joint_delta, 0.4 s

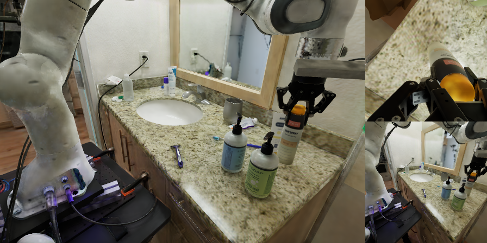R joints -25 29 -25 -89 14 116 -81, 483 -486 171, 0 0 -100, -45 89 0, 42. Camera -95 -575 400, 66 61 -44, 68 -73 1

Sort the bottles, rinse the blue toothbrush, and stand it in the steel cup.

R515440495452476492508460
